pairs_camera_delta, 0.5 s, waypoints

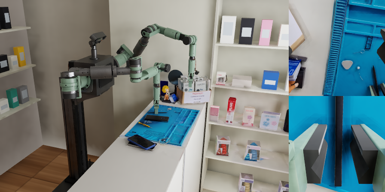R 85 109 1997, 0 94 34, 3 34 -94, 21. L 336 -79 2007, 0 94 34, -24 33 -92, 73. Camera 804, 0 -94 -34

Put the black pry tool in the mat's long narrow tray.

R: position x=+0 y=+2 z=+0 rotation rx=-0.1 ry=-0.2 rz=-0.1 grip=-15 | L: position x=+0 y=+0 z=+0 grip=+2
